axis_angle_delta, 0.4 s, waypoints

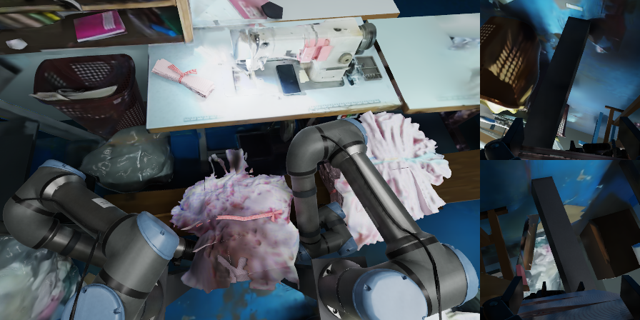R 146 -148 -276, -34 83 -45, -92 -21 32, 88. L 98 81 -274, -23 -81 -54, 95 -5 -32, 87. Camera 95 22 792, 38 -4 -92, -4 -100 3

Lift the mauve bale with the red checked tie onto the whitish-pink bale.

right position: -0.2 0.0 0.2; rotation: 1.00 -0.07 0.05 1.1
left position: 0.5 0.1 -0.7; rotation: 0.80 -0.53 0.28 2.4; gripper: 8.7
